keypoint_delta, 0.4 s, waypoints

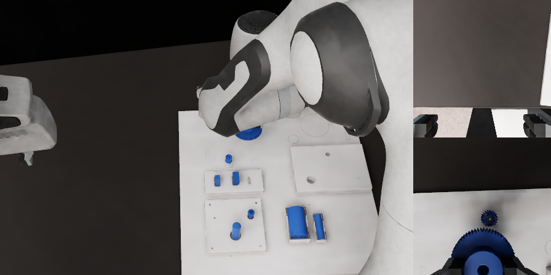R 84 903 644, 0 100 0, 100 0 2, 33. L -304 655 399, 0 100 -2, 99 0 16, 78. Camera 963, 0 83 56, 100 0 0

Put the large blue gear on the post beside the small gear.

R500510500506499501494499501
